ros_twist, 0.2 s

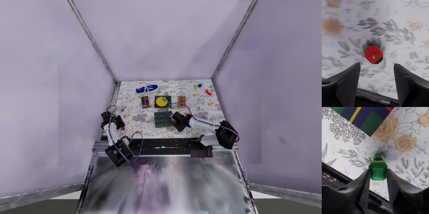R 135 -138 37, 18 18 -97, 71 -70 0, 26. L 157 386 63, 41 8 -91, 46 -88 13, 49. Camera -169 10 958, 50 2 -86, 0 -100 -2

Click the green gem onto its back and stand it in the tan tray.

right_twist: {linear: {x: -0.002, y: -0.002, z: 0.000}, angular: {x: 0.00, y: 0.00, z: 0.00}}
right_gripper: {position: 0.000}
left_twist: {linear: {x: 0.000, y: 0.000, z: 0.000}, angular: {x: 0.00, y: 0.00, z: 0.00}}
left_gripper: {position: 0.050}
